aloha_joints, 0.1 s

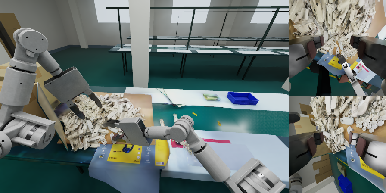R joints 141 -91 -128 -81 50 60 73, 553 213 74, 42 77 -47, -24 -41 -88, 101. L joints -153 -85 110 -91 -40 128 -78, 629 332 173, 22 -20 -95, 57 -77 30, 102. Torso joints 172. Base. Camera 57 -1 662, 83 0 -55, 0 -100 0
[-2.676, -1.489, 1.923, -1.582, -0.696, 2.239, -1.365, 1.00, 2.458, -1.584, -2.240, -1.413, 0.865, 1.054, 1.272, 1.00, 0.172, 0.000, 0.000, 0.000]

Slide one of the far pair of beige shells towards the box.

[-2.676, -1.489, 1.923, -1.582, -0.696, 2.239, -1.365, 1.00, 2.472, -1.588, -2.231, -1.419, 0.864, 1.075, 1.283, 1.00, 0.172, 0.000, 0.000, 0.000]
